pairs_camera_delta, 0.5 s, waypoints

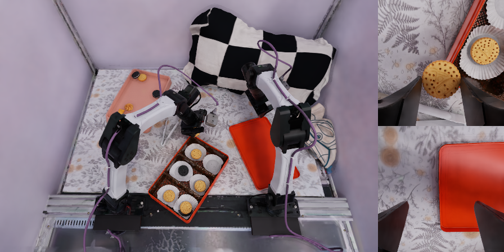R 311 -84 1025, 49 32 81, 29 82 -50, 89. L 26 18 999, 53 48 70, -19 87 -46, 48. Camera 971, -2 -50 -86

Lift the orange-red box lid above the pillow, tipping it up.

R: position x=+0 y=+0 z=+0 | L: position x=+41 y=+63 z=-55 rotation rx=-1.1 ry=+7.2 rz=+14.7 grip=-13
